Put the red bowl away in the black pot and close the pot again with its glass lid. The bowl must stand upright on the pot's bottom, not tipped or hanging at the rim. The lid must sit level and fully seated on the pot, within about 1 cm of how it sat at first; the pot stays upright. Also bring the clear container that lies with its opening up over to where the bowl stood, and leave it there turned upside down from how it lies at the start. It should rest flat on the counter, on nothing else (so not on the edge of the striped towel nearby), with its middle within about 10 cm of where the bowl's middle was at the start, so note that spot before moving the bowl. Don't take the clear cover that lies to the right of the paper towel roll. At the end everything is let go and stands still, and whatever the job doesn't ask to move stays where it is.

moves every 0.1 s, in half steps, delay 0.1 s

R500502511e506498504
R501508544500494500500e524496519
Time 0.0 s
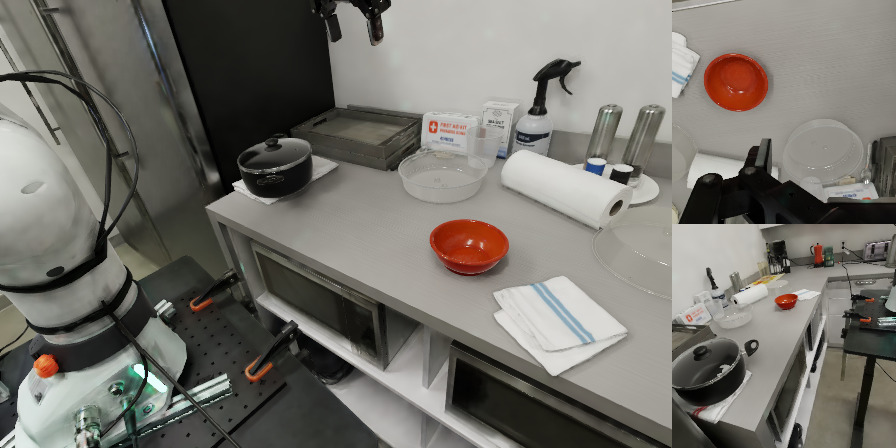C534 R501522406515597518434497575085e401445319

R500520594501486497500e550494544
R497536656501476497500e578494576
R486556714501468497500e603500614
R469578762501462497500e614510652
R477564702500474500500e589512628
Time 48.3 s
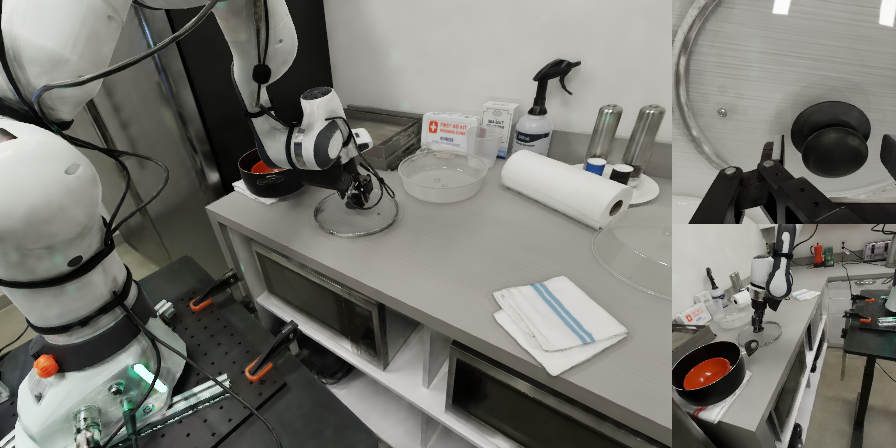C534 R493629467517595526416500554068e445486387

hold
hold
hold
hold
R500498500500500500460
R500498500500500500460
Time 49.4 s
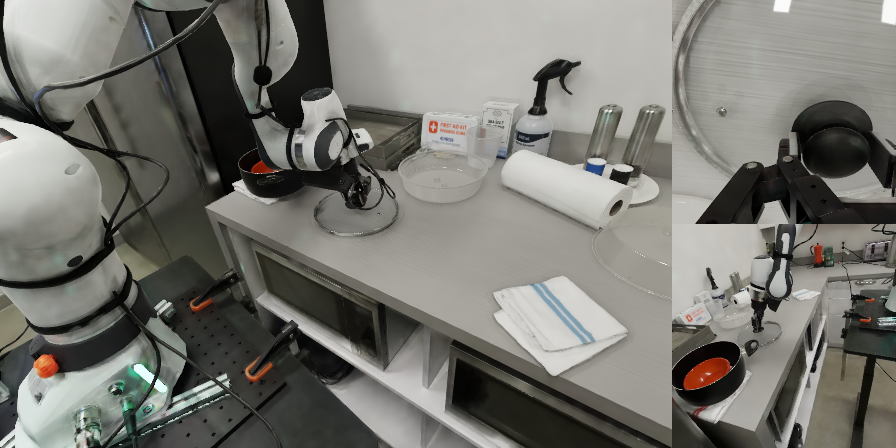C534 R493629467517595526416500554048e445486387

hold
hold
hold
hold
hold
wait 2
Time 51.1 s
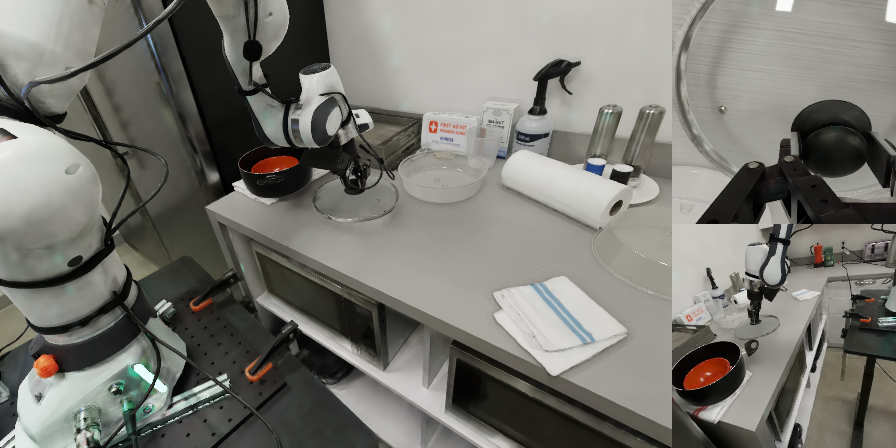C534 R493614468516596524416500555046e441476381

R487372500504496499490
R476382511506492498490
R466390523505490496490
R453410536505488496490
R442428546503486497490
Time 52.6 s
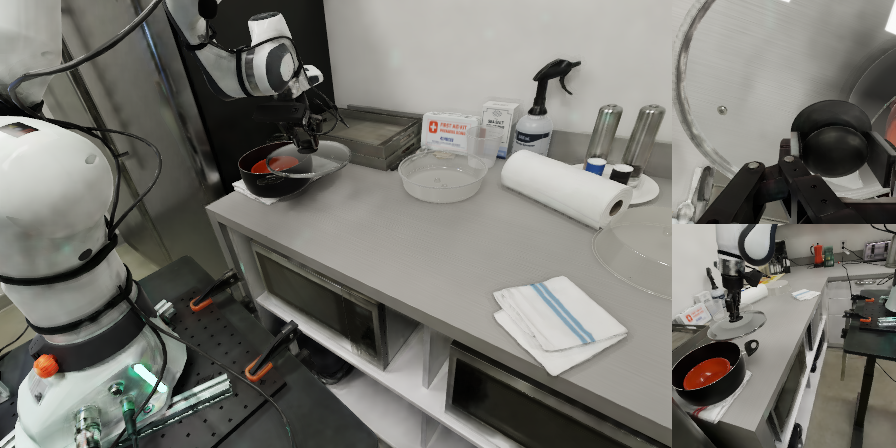C534 R460593490508596526406499535046e428468381

R452482590506488494490
R452482592506488494490
R452482592506488494490
R452482592506488494490
R450482592506488494490
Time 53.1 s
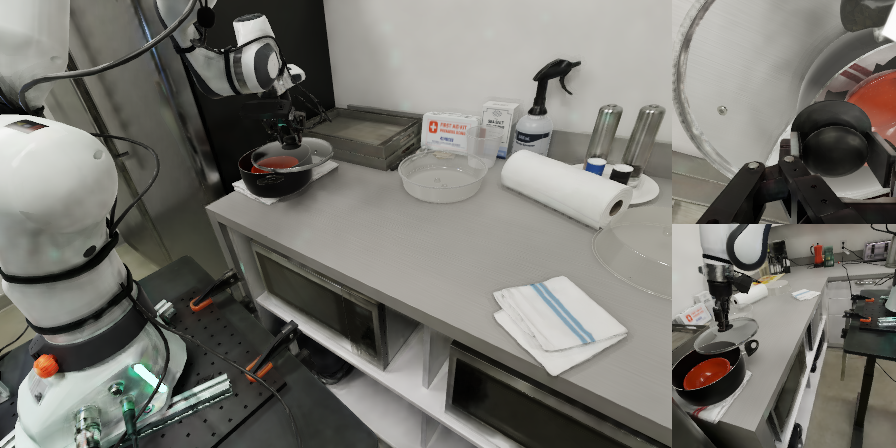C534 R447593502506596527404498526046e425472386

R451482594506486494490
R472482576506490494490
R477482572506492494490
R483484566506492494490
R483482566506492494490
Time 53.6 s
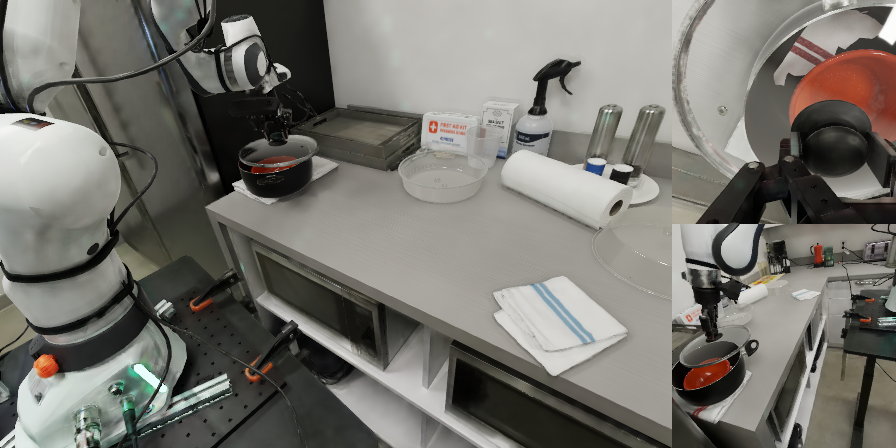C534 R437593511503596527402498520046e422477391

R491482557506494494490
R492482554506494494490
R496482548506494494490
R498480547508494493490
R499480545508494493490
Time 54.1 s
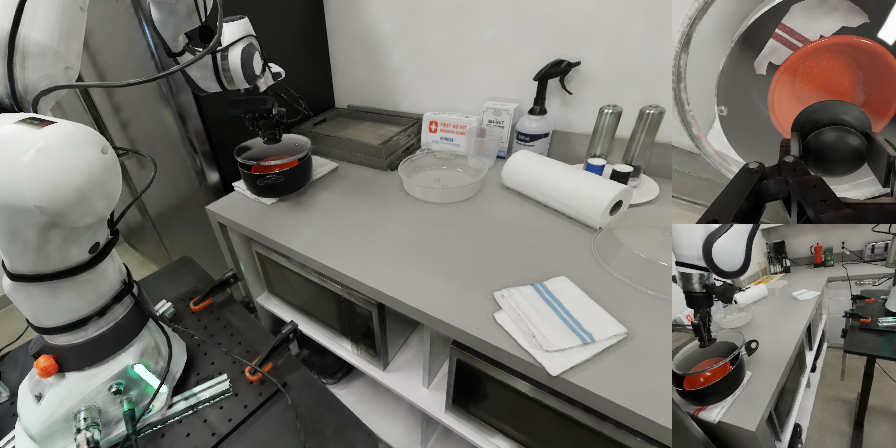C534 R432593516502596527402497518046e421480393

R499480543507494491490
R500480540505494492490
R500480540505494492490
R502480540506494494490
R507480538506496494490
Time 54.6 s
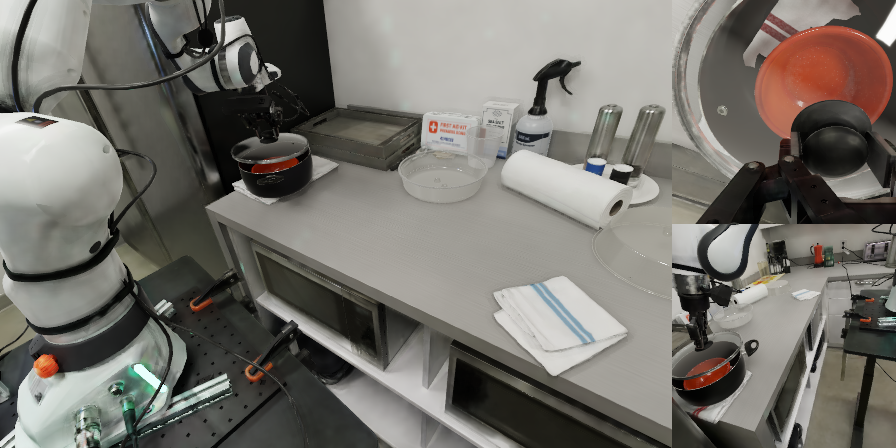C534 R429593519502596527401498515046e420482395

R512482532506496494490
R513482529506496494490
R514480527508496493490
R514480527508498493490
R514480527508498493490
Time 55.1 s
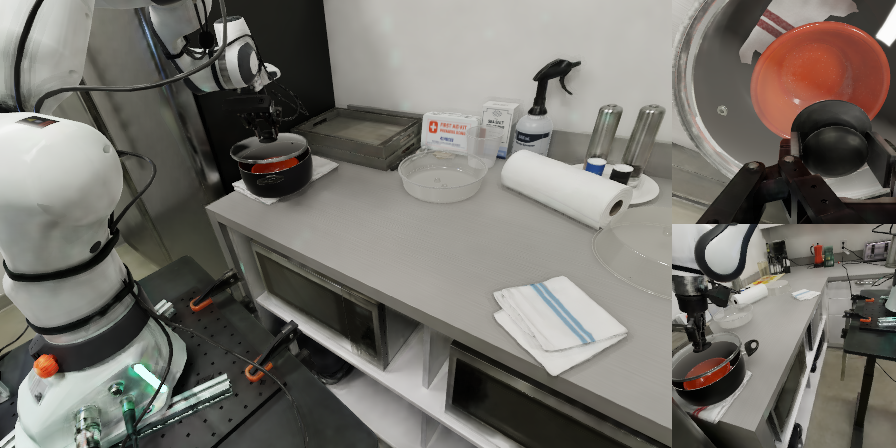C534 R429593520502596528401498514046e420483395

R513482523506498494490
R509488518505500496490
R506496511
R504502505
R503504501
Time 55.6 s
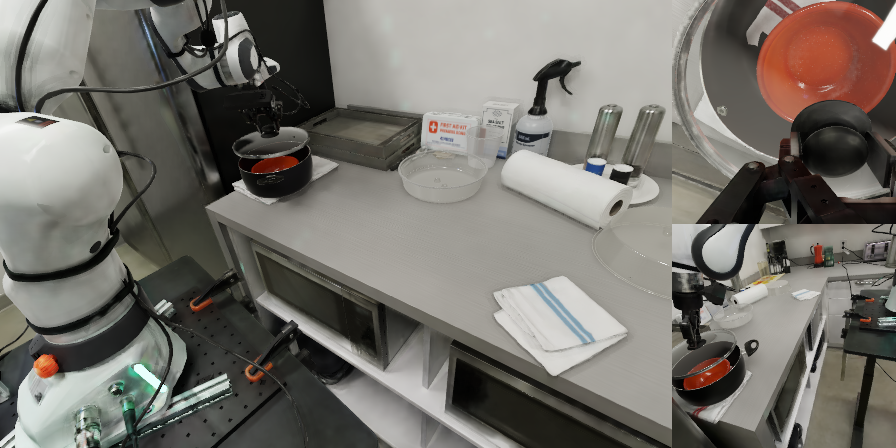C534 R430591523504595530401500513046e420483396

hold
hold
hold
hold
hold
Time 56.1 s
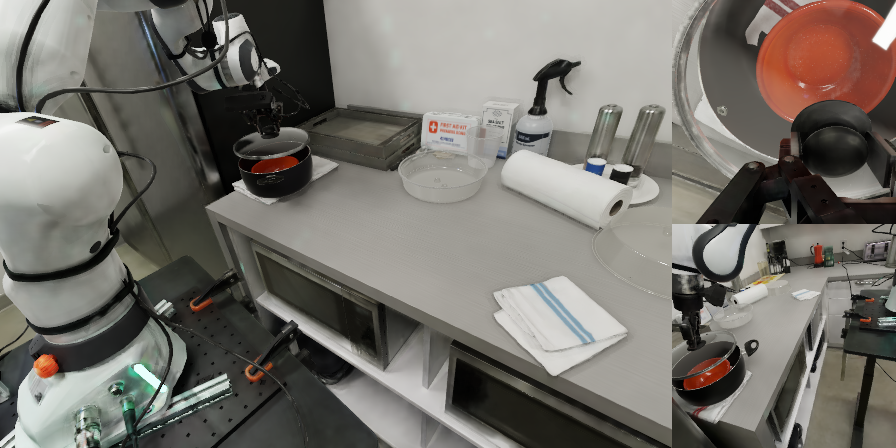C534 R431591523504595530401500514046e420484396

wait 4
R499514498
R501528497
R501538497
R501540497
R501538497
R499532498
R500526500
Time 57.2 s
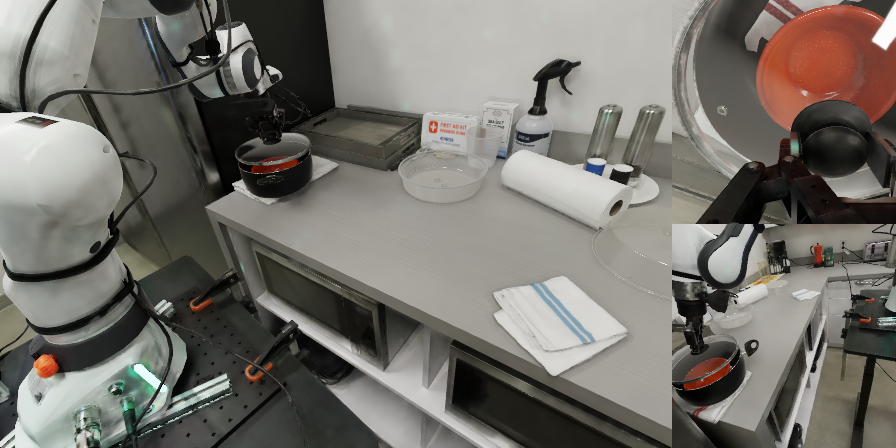C534 R431597523504595530401500514046e420486397

R500524500
R500522500
R501522502
R501516502
R499512503
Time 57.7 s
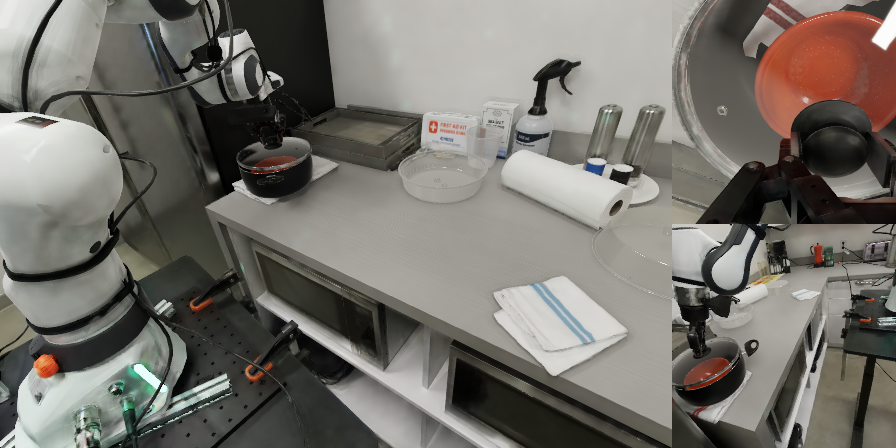C534 R431600522504595530401500514046e421488398

R499506503
R499506503
R499506503
R499506503
R499506503
R499506503
R499504503
R499504503
R499504503
R499504503
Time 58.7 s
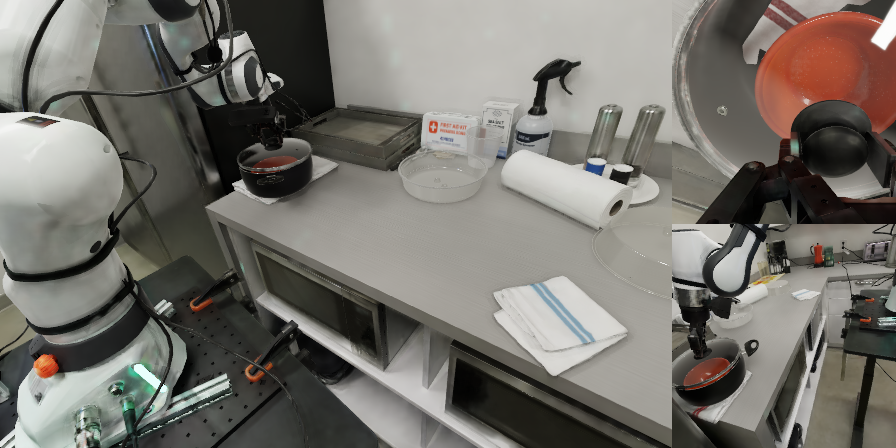C534 R431601523505595530401500514046e420488398

R499504503
hold
hold
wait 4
R497502499500500500522
R497502499500500500522
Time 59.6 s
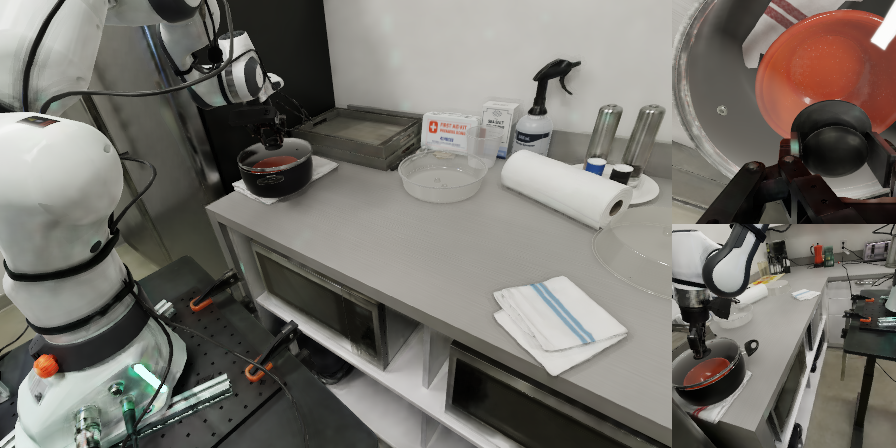C534 R431601523505595530401501514046e420489399

R497502499500500500522
R499504496498500501515
R504504492498500501507
R505502492
R506500494
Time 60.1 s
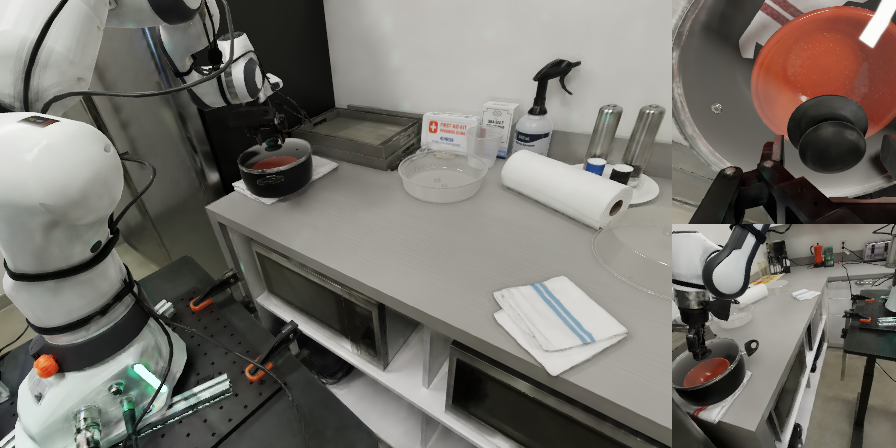C534 R430601524505595531401500513068e420489399

R506498494
R504498494
R502498493
R500498494
R498498494
R497472486
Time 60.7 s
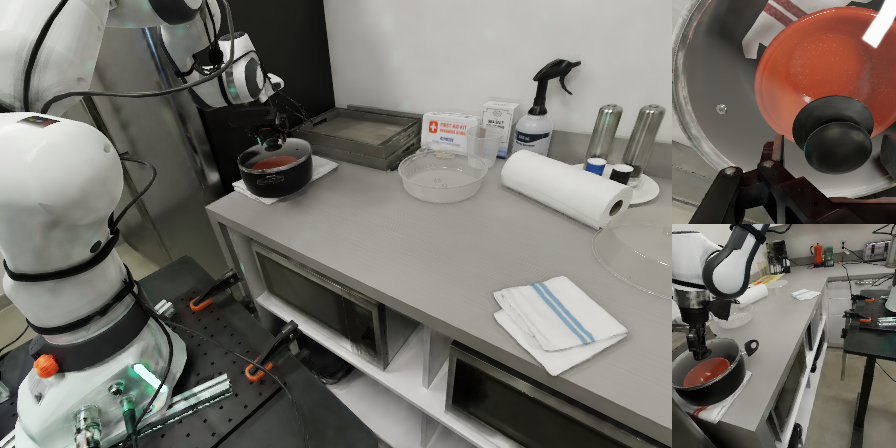C534 R431601524505595531401500514068e420488398

R496444476
R504424464499504503500
R513412448497508503500
R534432437496518506500
R551456429495526510500
R565486428495532510500
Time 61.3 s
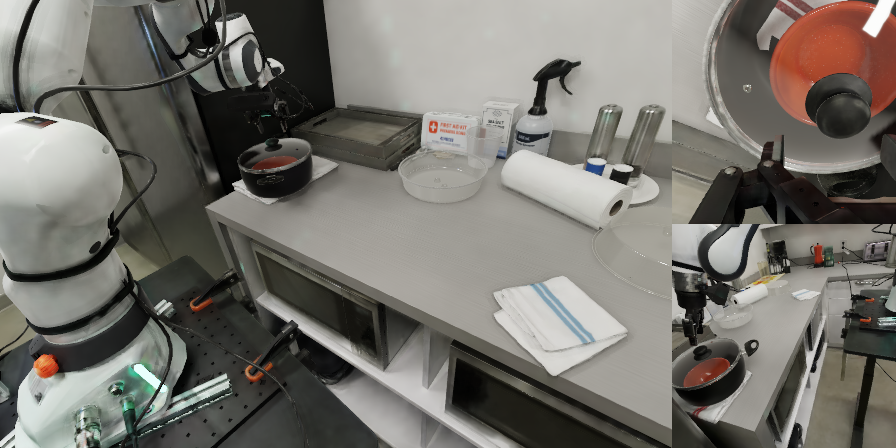C534 R436589520506595531402499520068e421481394

R573504431498536511500
R575512437498538511500
R573512444500538511500
R573508448502540510505
R572506451502540510505
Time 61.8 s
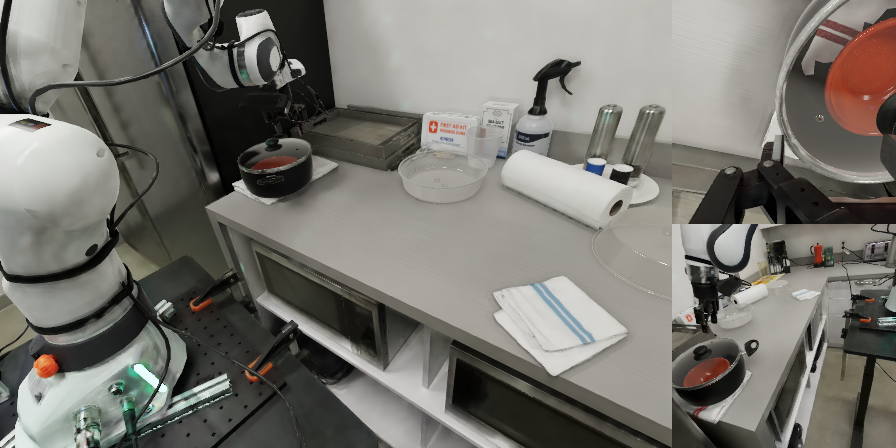C534 R452592510507596527409494542068e426478390

R570504451502540512500
R570504453504540511500
R572504453504542511500
R572506453503542509500
R573506455502542510500
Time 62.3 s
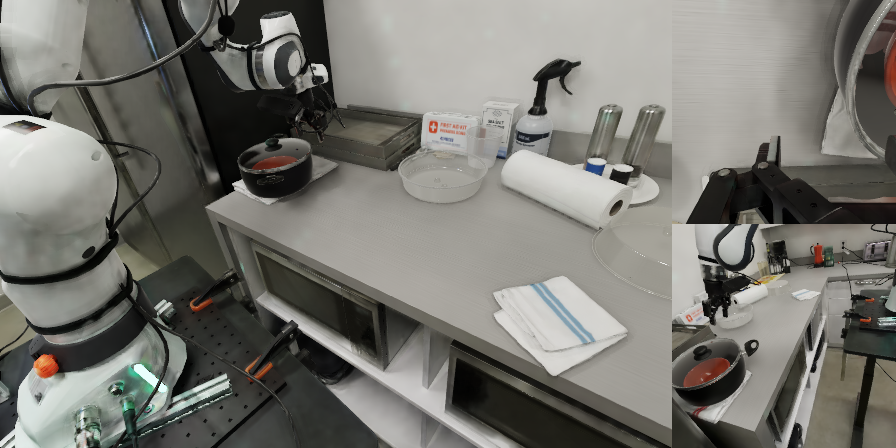C534 R468595502507596526423489563073e430477388

R571506455502542512500
R572506457502542512500
R574508456502542512500
R574510456502544510504
R572514457500544511500
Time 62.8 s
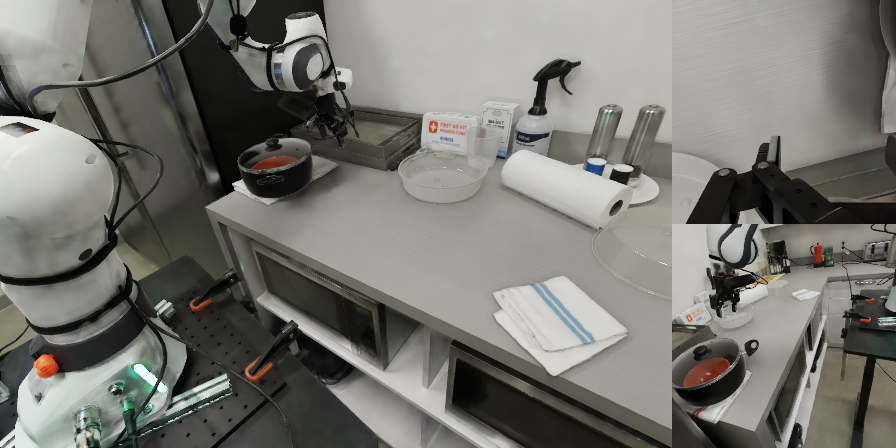C534 R484596494508597524443484580073e434477387

R572516459500542513505
R571518462500542513500
R576518462500542513500
R577518466500542513500
R578518470500542513500
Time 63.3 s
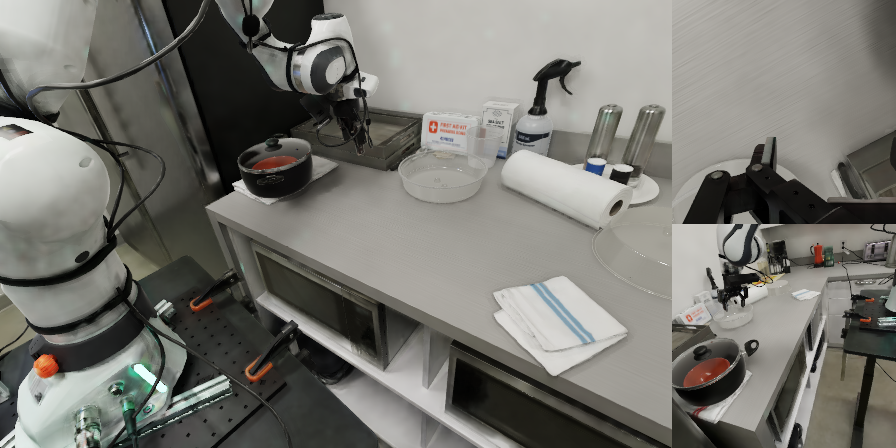C534 R499599485508597522467482592078e438478385

R580518473500542513500
R581520477500542511500
R581520477500540511500
R582520479500540511500
R584520478500540513500
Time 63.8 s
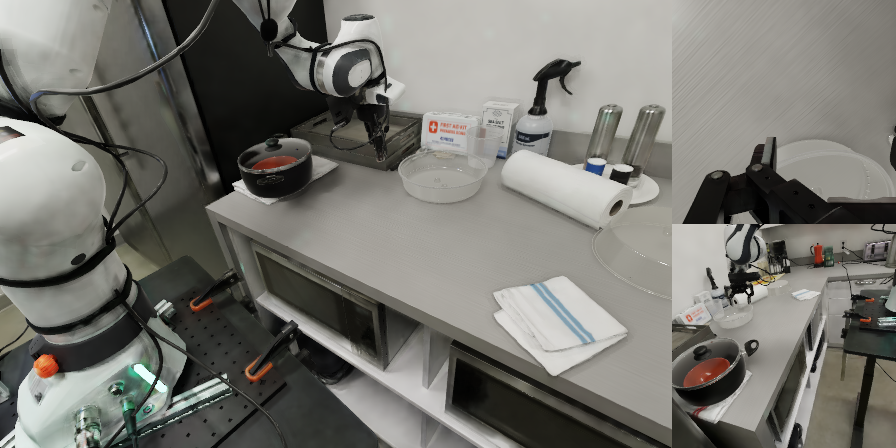C534 R514601477507598520492481598078e443482385

R585522478502538512505
R585522478502538510505
R585526478502534510500
R584528478501530508500
R582534479501526508500
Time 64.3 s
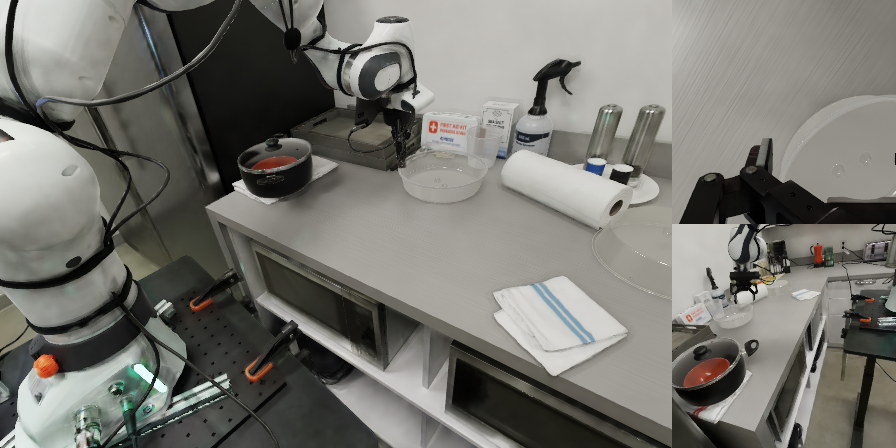C534 R529604469506598518515481597084e450487384

R582536479500522506500
R576540481500516506500
R567538486501510504500
R555536493501508504500
R537526502
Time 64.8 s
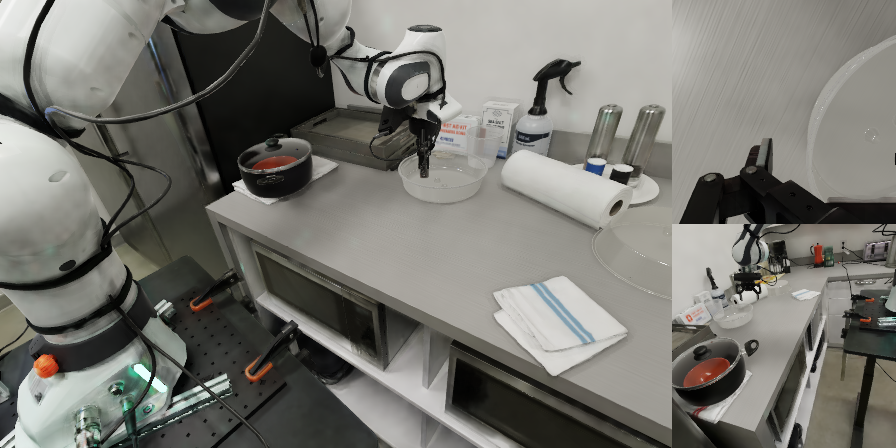C534 R543610462505598517525482595084e456494384

R530522506
R524518506
R523516504
R522516503
R522516503
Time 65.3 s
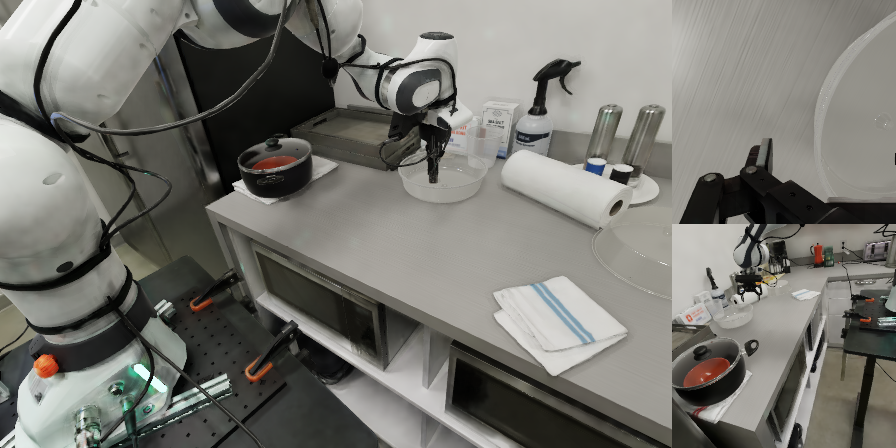C534 R547613461505598517526482595084e459499383

R520516503
R520516503
R518514502
R513512506
R509508507
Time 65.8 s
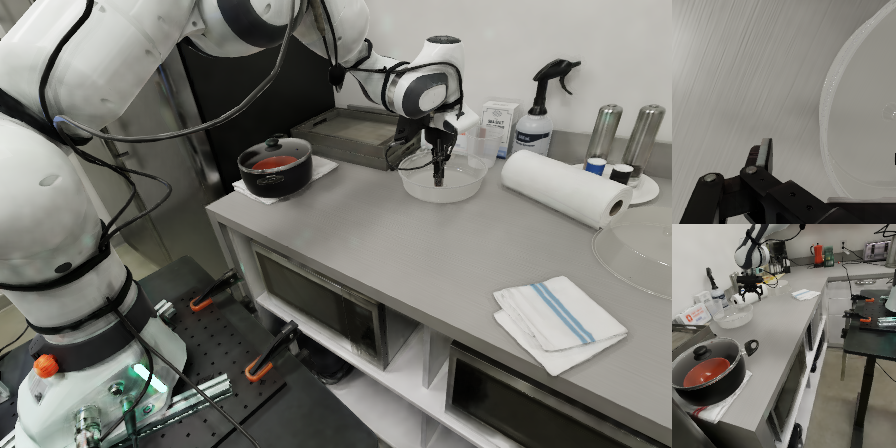C534 R550615460506598517527482595084e461502383

R505506509
R502504510
R501504508
R503504508
R503504503
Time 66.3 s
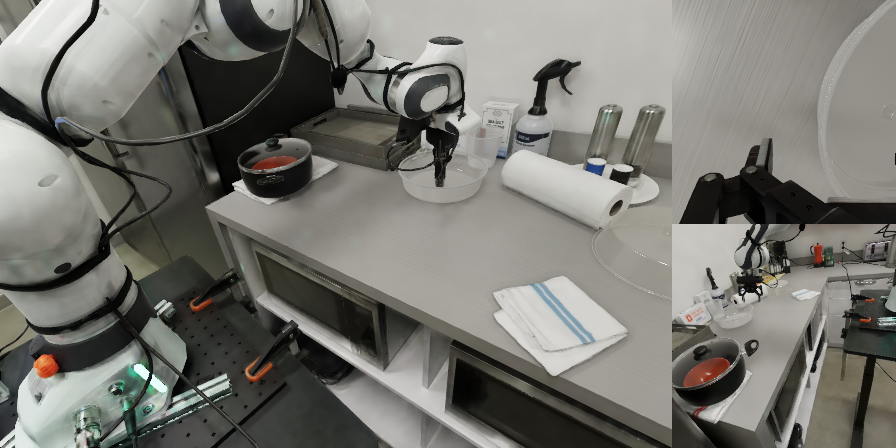C534 R550615461505598518526482595084e461503383

R503502501
hold
hold
hold
hold
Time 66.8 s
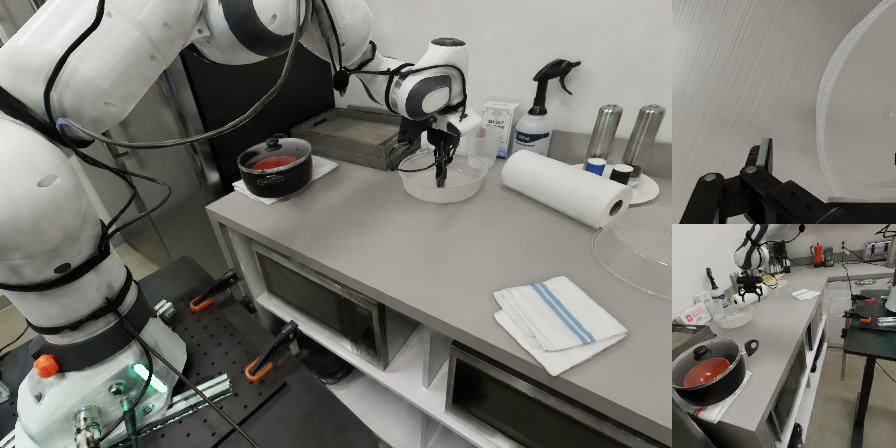C534 R551616461504598518526481595084e462504383

R499522504500500500477
R500538506500500500477
R502550510500500500479
R503542509501500497488
R506538511501500497473
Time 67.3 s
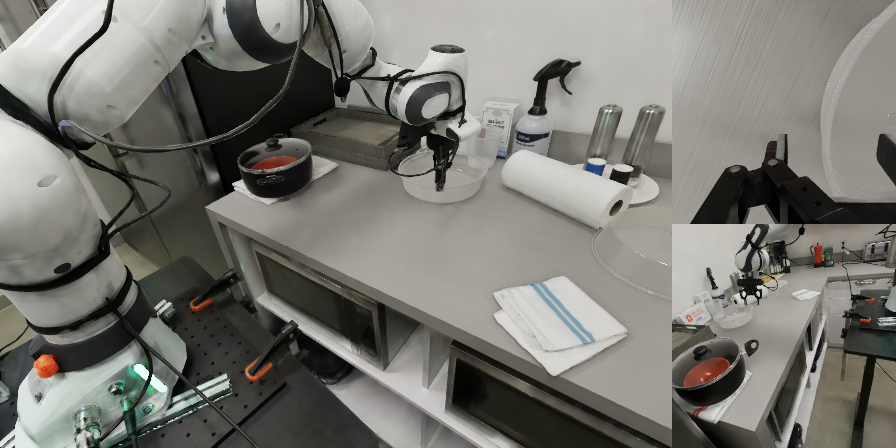C534 R550621461503598517525483595060e462507384

R509530512503500497476
R509526514503500497478
R510524511503502497487
R510522511
R510520511
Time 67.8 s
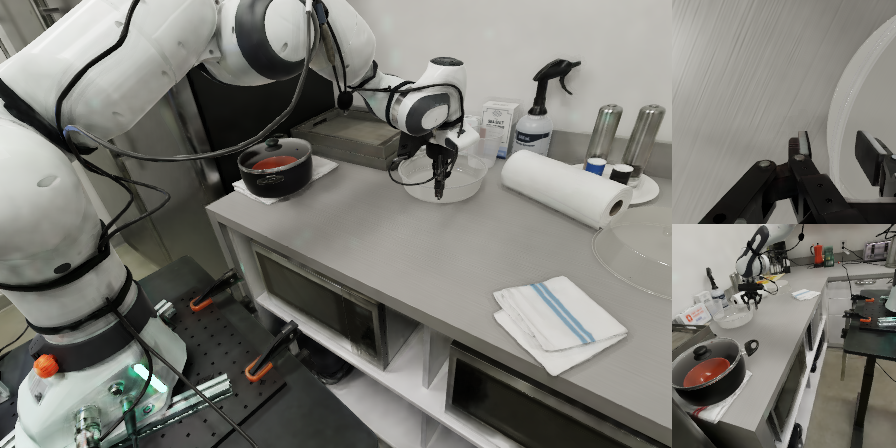C534 R550626462503599517525483595035e463512385

R509520512
R509518512
R508514510
R507508508
R506504506
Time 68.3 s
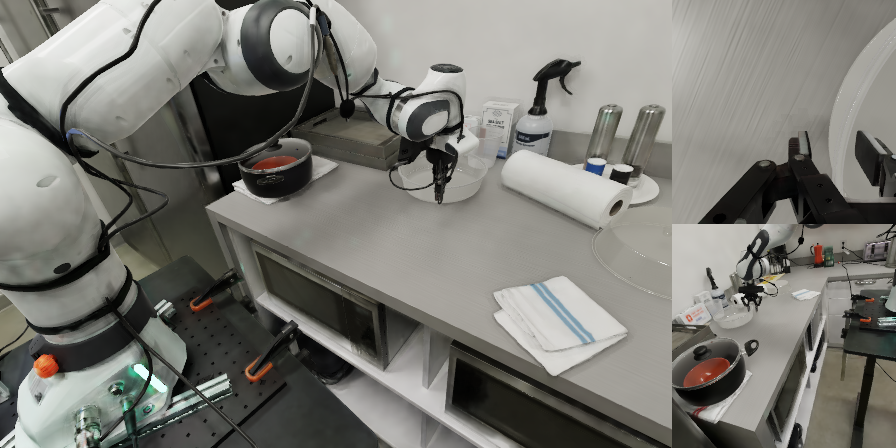C534 R551629462503599517525483595035e463515385

R506500506
R506500506
R506500506
R506502504
R503502503
hold
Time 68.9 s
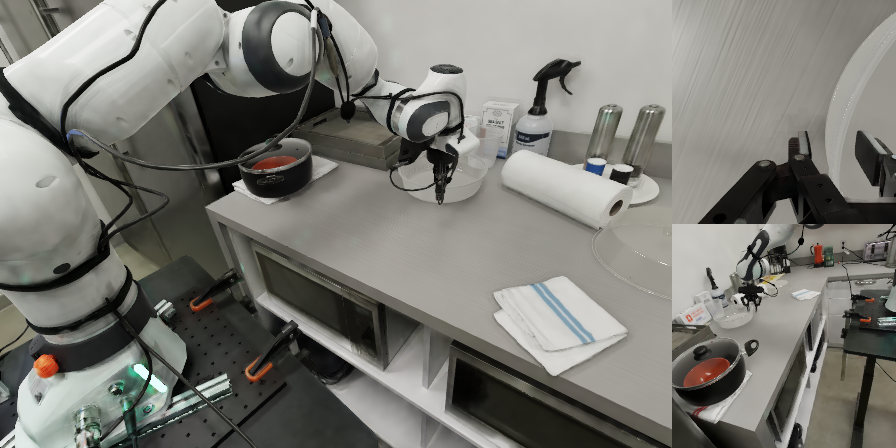C534 R551629463504598518525481595035e463516385

hold
hold
hold
hold
R499500498500498500465
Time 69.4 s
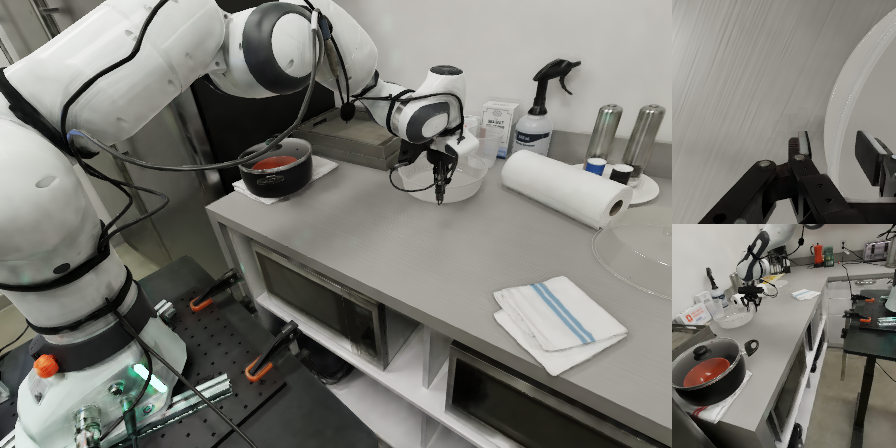C534 R551629463505598518526481595035e463516385

R499500498500498500465
R499500498500498500467
R499500498500498500476
R499500498500498500485
R499500498500498500494
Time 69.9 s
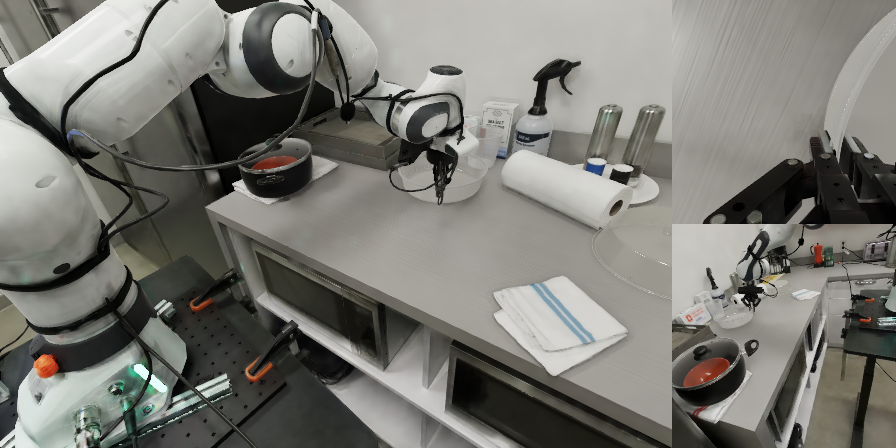C534 R552629463505598519526481595003e463516385

hold
hold
hold
hold
hold
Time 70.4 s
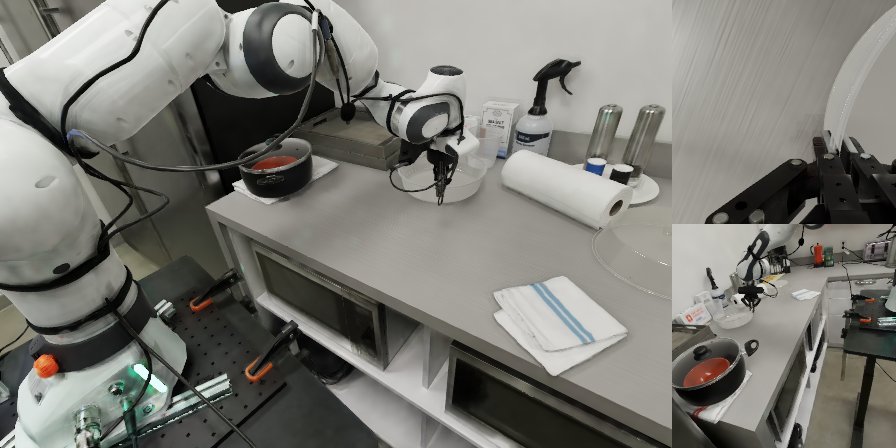C534 R552629463505598519526481595003e463516385

hold
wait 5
R497472492
R498444488
R497432469498488501497
R495424451496478501497
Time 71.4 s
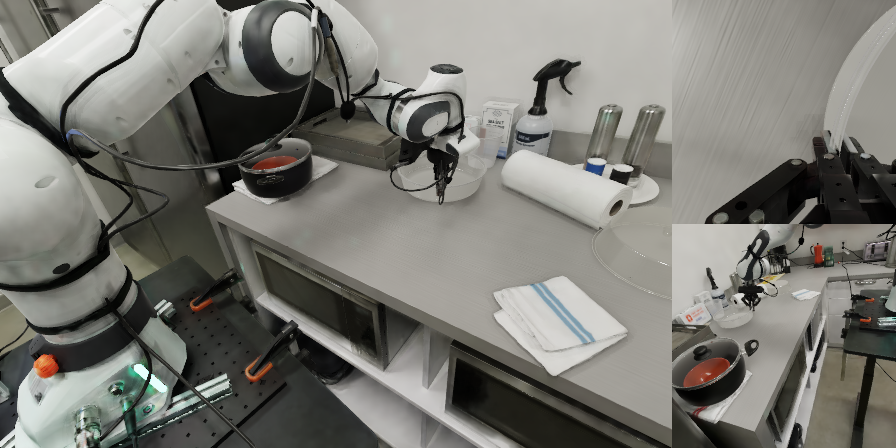C534 R552627463505598519523481595003e464513384

R490432431492466503497
R485442418489460504497
R482444419482456504497
R480444422480454503497
R481436430475456503497
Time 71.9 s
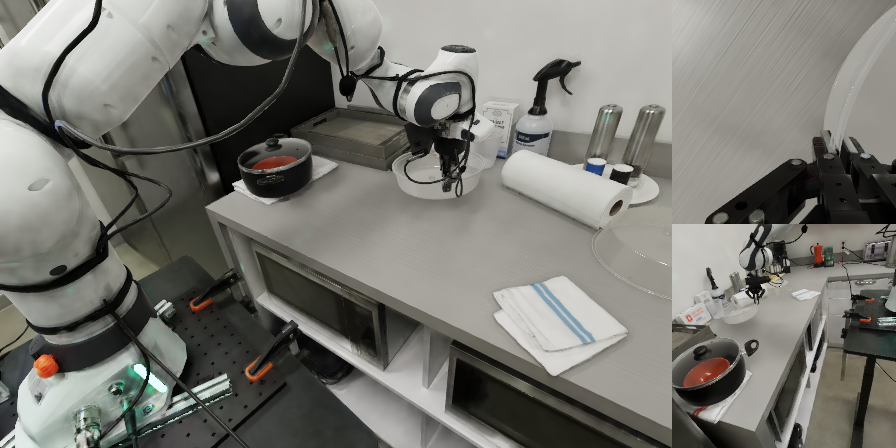C534 R552618450501599511498489599003e464503380

R483430434473458501497
R488426436471460498497
R491424435468460494497
R492422437467462491497
R492420441466464487497
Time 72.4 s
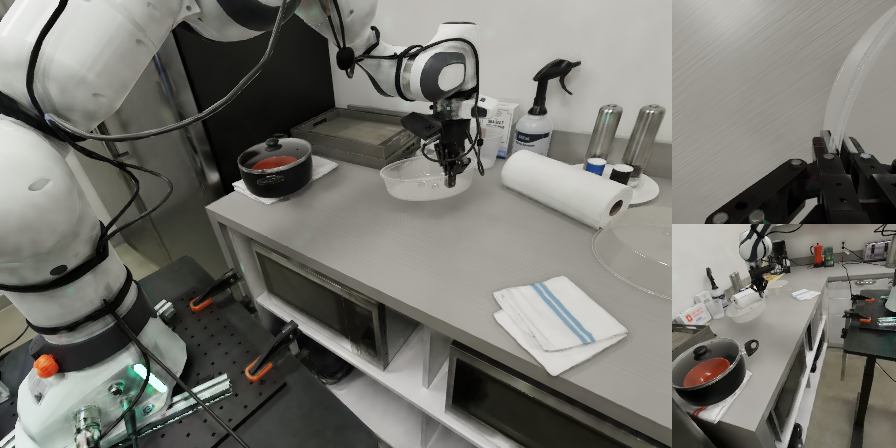C534 R551608439502600494470507595003e461495379

R490420444465464485497
R489418445464466483497
R489418445463468481497
R491418446465468481497
R491420446465470479497
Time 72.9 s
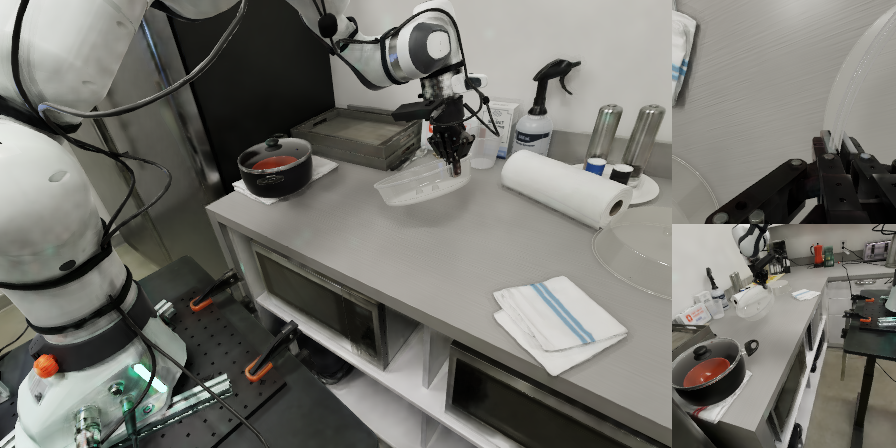C534 R551596431517595473450532581003e453486381

R492420448466472476497
R491420450465474474497
R493422456466476470497
R493424462469480467497
R494426466470486464497
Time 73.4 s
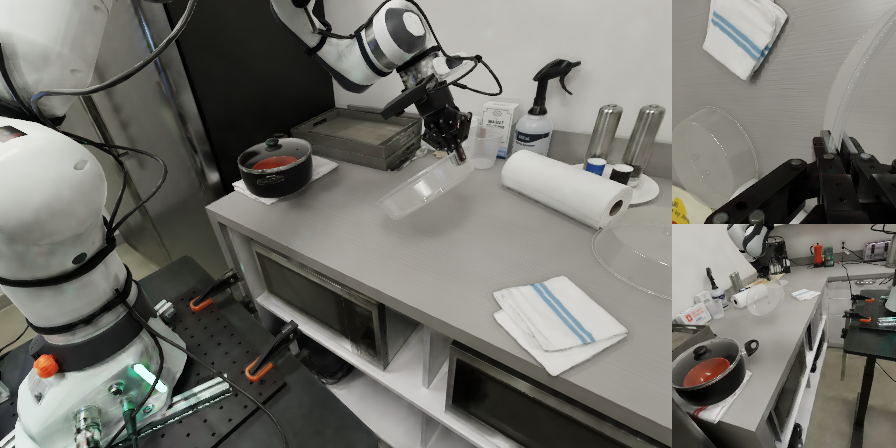C534 R551585422537581456443558558003e444479383

R494432472471492461497
R497434475471496460497
R497438480470500458497
R498442484467502457497
R503446490467504455497
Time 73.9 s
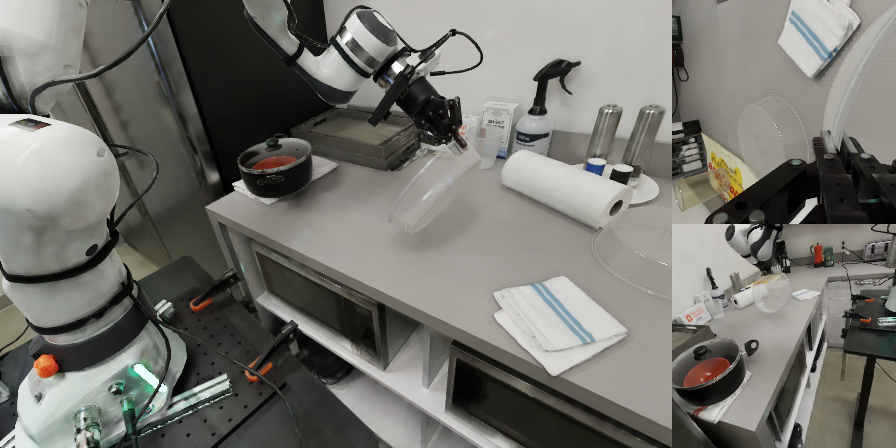C534 R550576417556560443454580540003e434478387

R507452495466504453497
R511456502465502451497
R513456508465502451497
R516456515465500449497
R518458521465500449497
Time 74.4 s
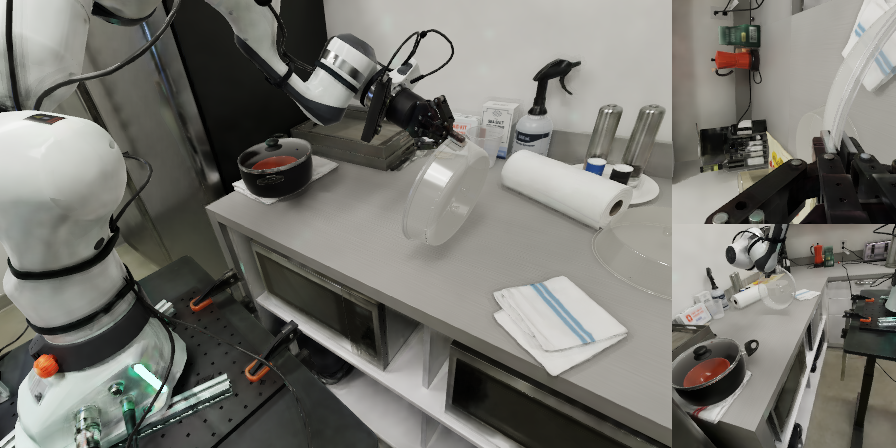C534 R549572413566532432474595519003e428486395

R518470526464498447497
R517480528464498447497
R515498529464496447497
R513510531464496447497
R514520533464494447497
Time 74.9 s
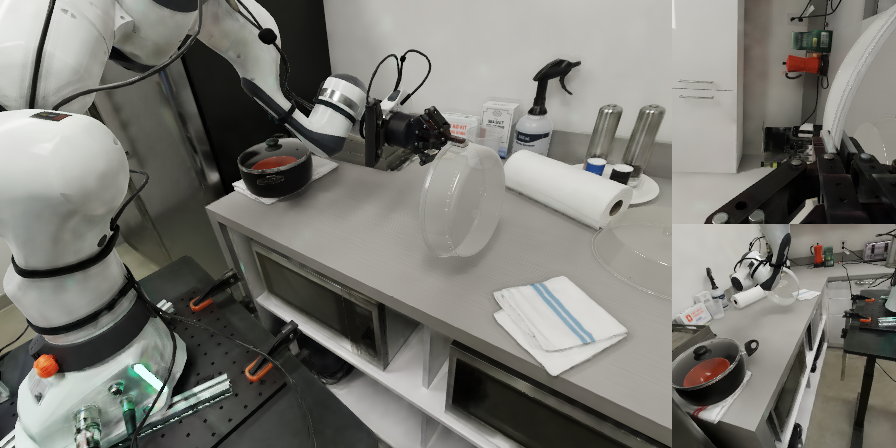C534 R549574412569499428497600495003e425503403

R513522536467494450497
R512516538474494456497
R510512541483494466497
R510508539490494474497
R511504536496494478497
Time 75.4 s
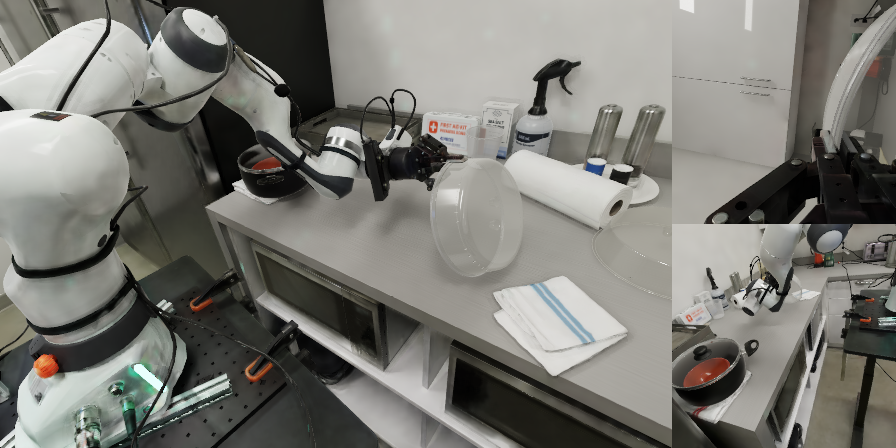C534 R550581412568472432515596476003e426524407

R509500531500496481497
R508500529500496483498
R505502526501496485497
R505506526502496487497e523534492
R503506525502496487497e524528491
